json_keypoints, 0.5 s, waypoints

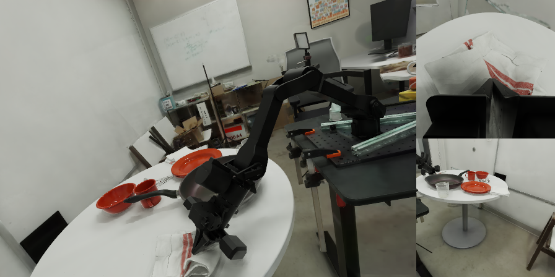R 551 315 30, 72 36 -59, 62 -72 32, 0. Camera 357 671 414, 20 -93 -31, -95 -11 -30
{"arm": {"points": [464.5, 271.6, 100.4, 545.1, 321.8, 26.4, 557.5, 307.4, 32.8]}}

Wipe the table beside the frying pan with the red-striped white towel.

{"arm": {"points": [432.9, 272.6, 101.3, 514.7, 322.4, 28.3, 526.9, 307.9, 34.9]}}
